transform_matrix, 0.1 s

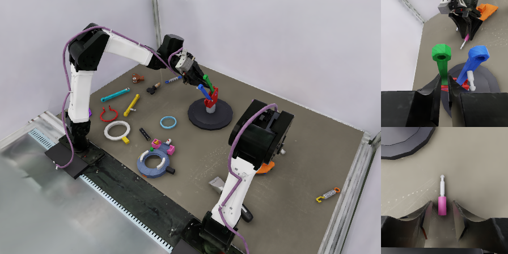R 423 -200 19, 55 63 -54, 75 -66 0, 38. L 439 25 176, 12 -97 -19, -86 0 -50, 11. Camera -230 -399 776, 54 42 -73, 60 -80 -1
right matrix: 0.355 0.755 0.551 0.423 0.413 -0.656 0.632 -0.200 0.839 0.003 -0.545 0.019; gripper: 0.038
left matrix: -0.490 -0.863 0.118 0.439 -0.227 -0.004 -0.974 0.025 0.842 -0.504 -0.194 0.176; gripper: 0.011

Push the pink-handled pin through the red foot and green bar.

right gripper: 0.033
left matrix: -0.493 -0.862 0.118 0.439 -0.226 -0.005 -0.974 0.025 0.840 -0.507 -0.192 0.177; gripper: 0.000
